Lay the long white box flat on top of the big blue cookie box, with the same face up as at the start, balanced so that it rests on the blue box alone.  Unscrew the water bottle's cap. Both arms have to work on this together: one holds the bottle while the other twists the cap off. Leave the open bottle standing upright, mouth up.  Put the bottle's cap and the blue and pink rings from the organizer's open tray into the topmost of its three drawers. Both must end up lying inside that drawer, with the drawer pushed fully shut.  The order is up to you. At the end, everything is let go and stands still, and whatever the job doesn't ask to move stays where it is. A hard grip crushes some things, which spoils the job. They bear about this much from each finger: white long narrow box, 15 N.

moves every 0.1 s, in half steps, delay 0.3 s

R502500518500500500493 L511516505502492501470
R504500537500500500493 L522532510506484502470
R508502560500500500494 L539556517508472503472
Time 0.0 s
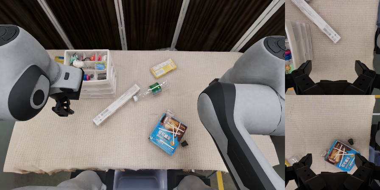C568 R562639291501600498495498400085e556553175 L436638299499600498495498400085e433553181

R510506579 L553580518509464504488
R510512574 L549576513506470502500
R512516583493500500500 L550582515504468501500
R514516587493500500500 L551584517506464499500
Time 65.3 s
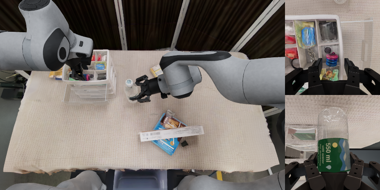C568 R484681325411545493508500400058e583568262 L437649335500600500496500400044e432545222

hold
hold
hold
hold
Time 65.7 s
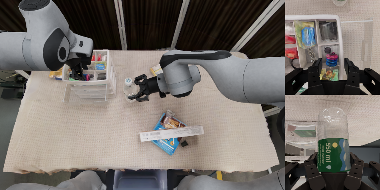C568 R483680326410542493508500400058e584570263 L437649335500600500496500400044e432545222

hold
hold
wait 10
R501512498 L498510499500500500486
R501522498 L497518501500498500486
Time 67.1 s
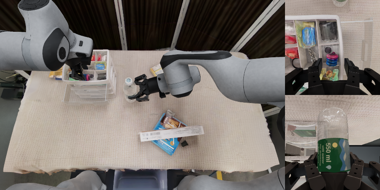C568 R483681326409541493508499400058e585570263 L437649335500600500496500400044e432545222

R501524498 L496522502500498500487
R501530498 L497526505
R501534498 L497528508
R500536500 L496530509
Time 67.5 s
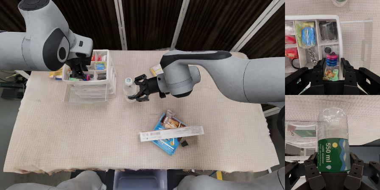C568 R483681326409541493508499400058e585570263 L437649335500600500496500400030e432545222

R499536502 L496530509
R496536502 L496526509
R496538502 L495522511
R495534504 L497520512
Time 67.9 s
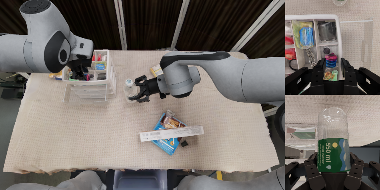C568 R483683325410542492508499400058e584571264 L437651334500600500496500400030e432545222

R495530504 L496518514
R494526506 L496518514
R493522507 L497518512
R493522507 L497514508
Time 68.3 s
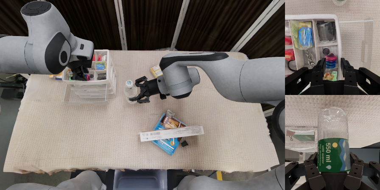C568 R484685325410543492508499400058e584571264 L437651334500600500496500400030e432545222

R493522507 L500506507
R493518507 L501500506
R494514506 L502494504
R497508505 L502492504
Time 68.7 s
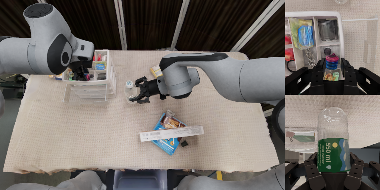C568 R484686325410543492508500400058e584572265 L436654335499600500496500400030e432545224

R499504502 L502492501
L503494499
R504502498 L501498498
R504502498 L501498496
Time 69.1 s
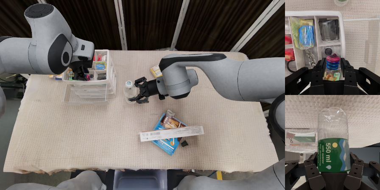C568 R482687326409541493508499400058e585575267 L436654336499600500496500400030e432545225

R504502498 L501500496
R504502498 L501500496
R504502498 L501500496
R504502498 L501500496
R504502498
R504502498
R504502498
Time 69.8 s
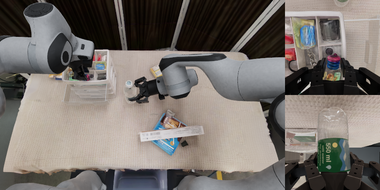C568 R482687326409541493508499400058e586575267 L436654336500600500497500400030e432545225

R504502498
R504502498 L501504498
R504502498 L501510498
R504502498 L501510498
R504502498 L501510498
R504502498 L501510498
R504502498 L501510498
R504502498 L501510498
R502502497 L502508501
R502502497 L501506503
R502502497 L502502504501500498490
R502502497 L501500503501500498490
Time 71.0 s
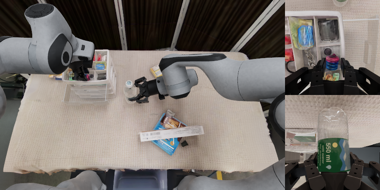C568 R482688326409541493508500400058e586575267 L436655335500600499497499400030e432545225

R502502497 L501500503501500498491
R502502497
R502502497
R502502497
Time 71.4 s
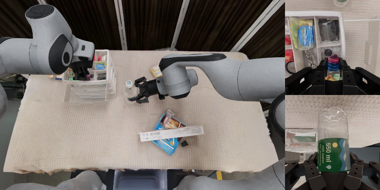C568 R482688326409541493508500400058e586575267 L436655335500600500497500400021e432545226

R502502497
R502502497
R502502497
R502502497
R502502497 L497500501500502500508
R502502497 L497500501500502500508
R502502497 L497500501500500500508
R502502497
R502502497
R502502497
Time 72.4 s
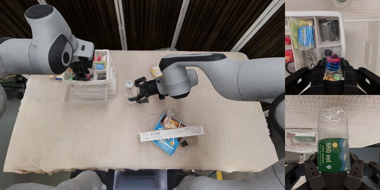C568 R482688326409541493508500400058e586575267 L436655335501600500497500400029e432545226

R502502497
R502502497
R502502497
R502502497
R502502497 L503502499
R502502497 L503506499
R502502497 L503506499
R502502497 L503506499
R502502497 L503504499
R502502497 L503504499
R502502497 L503504499
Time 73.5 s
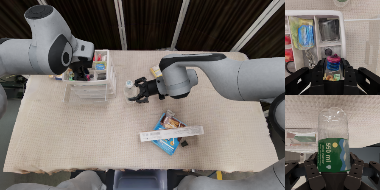C568 R482688326409541493508500400058e586575267 L436656335501600500497500400029e432545226

R502502497 L501504498
R502502497
R502502497
R502502497
R502502497
R502502497
R502502497 L499500502499500502486
R502502497 L499500502499500502486
R502502497 L499500502499500502487
R502502497 L500504500499500502493
R502502497 L500502500499500502493
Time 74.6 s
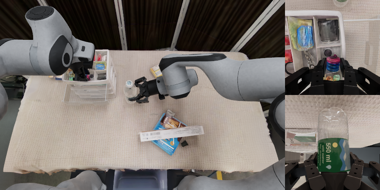C568 R482688326409541493508500400058e586575267 L436656335501600500497500400025e432545226

R502502497 L500502500499500502493
R502502497
R502502497
R502502497
R502502497
R502502497 L500490500
R502502497 L500476500
R502502497 L501458496
R502502497 L499438490
R502502497 L496436463
R502502497 L492440440
R502502497 L490448433
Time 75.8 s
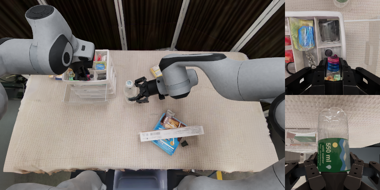C568 R482688326409541493508500400058e586575267 L437655336501600499497500400022e432545225

R502502497 L488470422
R502502497 L485486422
R502502497 L485498425
R502502497 L484500434
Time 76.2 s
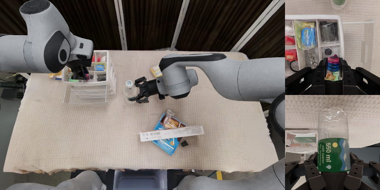C568 R482688326409541493508500400058e586575267 L437651333501600499497499400022e431545222

R502502497 L483500443
R502502497 L484498453
R502502497 L484496460505500503490
R502502497 L482496462505500503490
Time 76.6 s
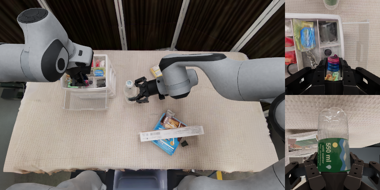C568 R482688326409541493508500400058e586575267 L437652326501600498497498400022e431545216

R502502497 L481498461
R502502497 L481500461
R502502497 L481500463
R502502497 L481500463
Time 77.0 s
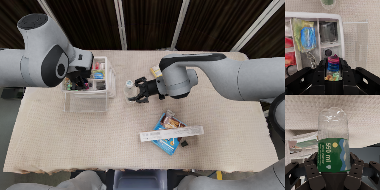C568 R482688326409541493508500400058e586575267 L437653324501600498497498400022e430545214

R502502497 L482500466
R502502497 L481500468
R502502497 L481500468
R502502497 L481500468
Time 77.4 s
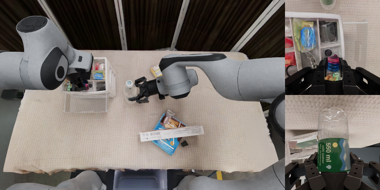C568 R482688326409541493508500400058e586575267 L437653323501600499496499400022e430545212

R502502497 L481500471
R502502497 L482500473
R502502497 L482498476
R502502497 L481498478
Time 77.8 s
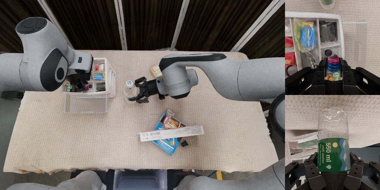C568 R482688326409541493508500400058e586575267 L437653322501600500496500400022e430545211

R502502497 L483498479
R502502497 L482498481
R502502497 L484498484
R502502497 L488500489
R502502497 L492500494
R502502497 L496500502
R502502497 L498500511
R502502497 L499500519
R502502497 L499500526
R502502497 L500500536
R502502497 L500500543
R502502497 L500500546
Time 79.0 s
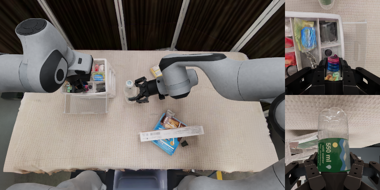C568 R482688326409542493508500400058e586575267 L437653321501600500497500400022e430545211

R502502497 L500500546
R502502497 L500500546
R502502497 L502500544
R502502497 L501498542
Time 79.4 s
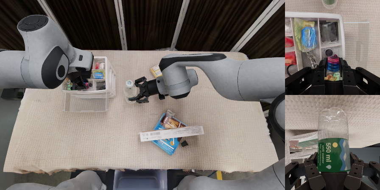C568 R482688326409542493508500400058e586575267 L437653325501600500497500400022e430545214

R502502497 L502496540
R502502497 L503494538
R502502497 L504494537
R502502497 L503492536
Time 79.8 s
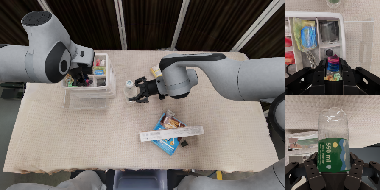C568 R482688326409542493508500400058e586575267 L437654329500600499497499400022e431545219

R502502497 L505492532
R502502497 L504492529
R502502497 L504494527
R502502497 L505494525
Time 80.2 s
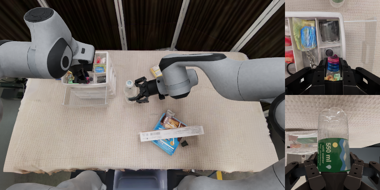C568 R482688326409542493508500400058e586575267 L437654332499600500497500400022e432545222

R502502497 L505494525
R502502497 L505492525
R502502497 L505492521
R502502497 L505492518
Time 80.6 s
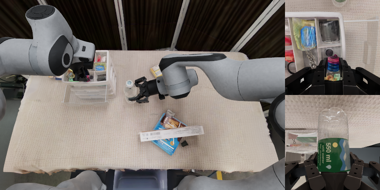C568 R482688326409542493508500400058e586575267 L437655334499600500497500400022e432545224

R502502497 L504490515
R502502497 L506488516
R502502497 L506486516
R502502497 L505488513
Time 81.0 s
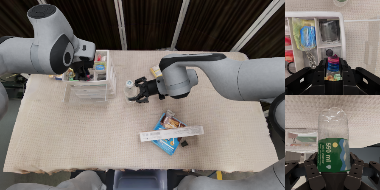C568 R482688326409542493508500400058e586575267 L436655335499600499497499400022e432545226

R501502496 L505490511
R501502496 L504494505
R503502495
R502502497
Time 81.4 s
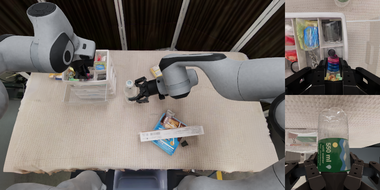C568 R482688326409542493508500400058e586575267 L437654337499600500497500400022e432545226

R502502494
R502502494
R502502494
R502502494
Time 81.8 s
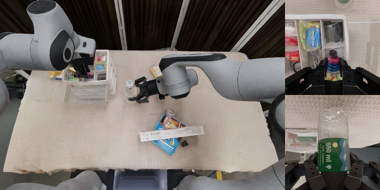C568 R482688326409542493508500400058e586575267 L437654337500600499497499400022e432545227

R502502494 L497492498
R502502494 L498484496
R502502494 L498470496
R502502494 L498458496
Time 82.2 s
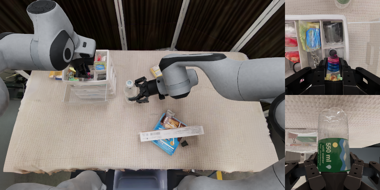C568 R482688326409542493508500400058e586575267 L437654337500600499497499400022e432545227

R502502494 L499448494
R502502494 L498442492
R502502494 L498452489
R502502494 L499466487
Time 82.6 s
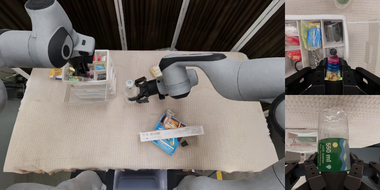C568 R482688326409542493508500400058e586575267 L437651338500600498497498400022e432545227

R502502494 L499480487
R502502494 L497488486
R502502494 L499492487
R502502494 L499494487
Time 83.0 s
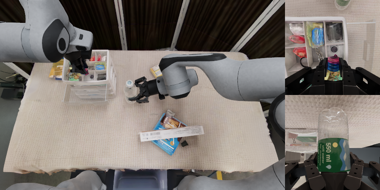C568 R482688326409542493508500400058e586575267 L437646338500600498497498400022e432545225

R502502494 L498498489
R502502494 L498502492
R502502494 L499504494
R502502494
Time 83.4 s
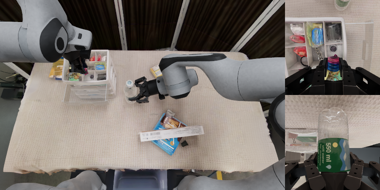C568 R482688326409542493508500400058e586575267 L437644338500600499497499400022e432545224

R502502494 L498502503
R502502494 L498500506
R502502494 L498500506
R502502494 L498500506
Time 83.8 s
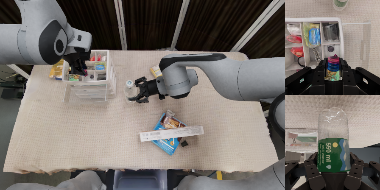C568 R482688326409542493508500400058e586575267 L437645336500600499497499400022e432545222

R502502494 L498500506
R502502494 L498500506
R502502494 L498500503
R502502494
R502502494
R502502494
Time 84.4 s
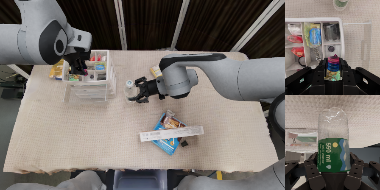C568 R482688326409542493508500400058e586575267 L437645336500600499497499400022e432545222

R502502494 L496502485
R502502494 L493502467
R502502494 L491504438
R502502494 L489502413
R502502494 L489506406
R502502494 L489510406
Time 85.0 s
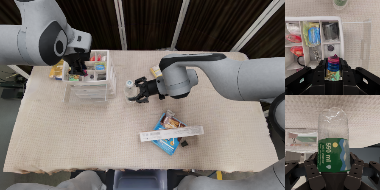C568 R482688326409542493508500400058e586575267 L437645335500600499496499400022e431545221

R502502494 L488526425
R502502494 L488542446
R502502494 L488562468
R502502494 L489570481
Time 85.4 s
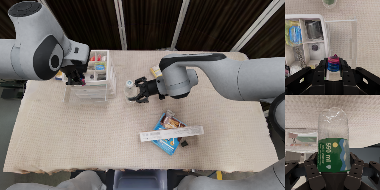C568 R482688326409542493508500400058e586575267 L435647324500600498495498400022e430545212

R502502494 L491558489
R502502494 L491554496
R502502494 L491548503
R502502494 L488548507
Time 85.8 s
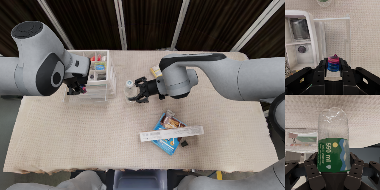C568 R482688326409542493508500400058e586575267 L435654318501600500496500400022e429545208

R502502494 L488544507
R502502494 L490536508
R502502494 L490532508
R502502494 L490528508
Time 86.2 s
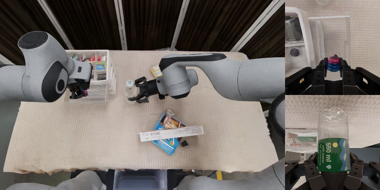C568 R482688326409542493508500400058e586575267 L435660318501600501496501400022e429545210

R502502494 L489530505
R502502494 L489530505
R502502494 L489532505
R502502494 L489526505
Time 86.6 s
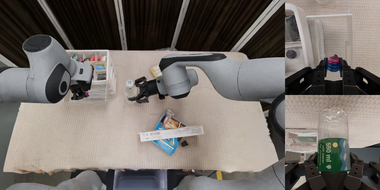C568 R482688326409542493508500400058e586575267 L434663318501600500496500400022e429545212

R502502494 L491522506
R502502494 L491516506499498502514
R502502494 L491514506499498502508
R502502494 L491512506499498502508
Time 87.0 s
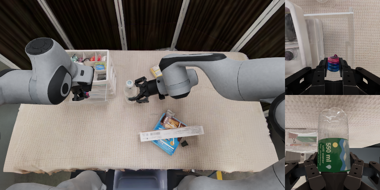C568 R482688326409542493508500400058e586575267 L434666318500600500496500400022e429545214

R502502494 L491512503
R502502494 L491512503
R502502494 L493508503
R502502494 L498504503
